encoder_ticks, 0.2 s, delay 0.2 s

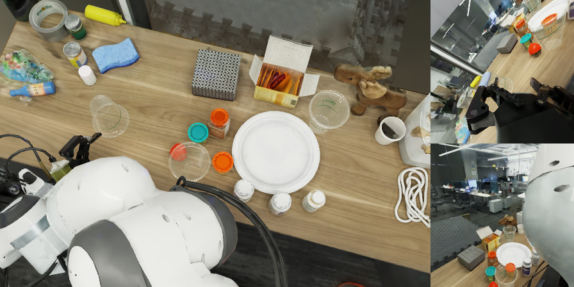R joints 16 61 44 -114 -118 86 14, 482 383 78, 86 -33 -38, -51 -56 -65, 81. Camera 259 62 1082, 28 8 -96, 26 -97 0
2234,2746,2547,757,709,3023,2206,81

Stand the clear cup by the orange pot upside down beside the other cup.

2185,2625,2496,544,634,3080,2068,82
